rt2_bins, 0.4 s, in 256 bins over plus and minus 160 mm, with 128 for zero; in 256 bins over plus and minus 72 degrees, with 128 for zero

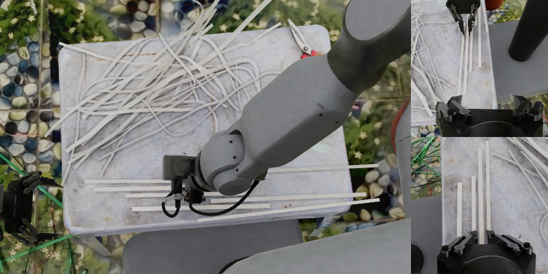R 275 45 27, 5 31 -95, 98 -18 0, 14. L 266 277 142, -9 -46 -88, -98 20 0, 87. Camera 122 24 1121, 22 -5 -97, -22 -98 0

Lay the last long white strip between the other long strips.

0 127 128 124 128 128 128 217 128 128 128 128 128 128 1
